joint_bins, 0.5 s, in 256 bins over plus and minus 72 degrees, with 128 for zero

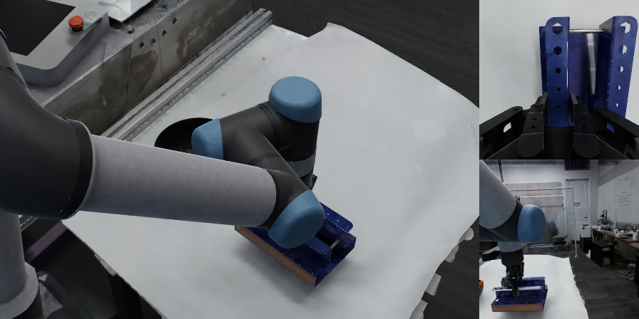R joints -198 -81 118 -127 -90 -108, 497 -23 118, -1 0 -100, 100 0 -1, 24. Camera -60 -436 999, 50 47 -72, 68 -73 0

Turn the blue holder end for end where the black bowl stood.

131 140 112 131 128 50 0
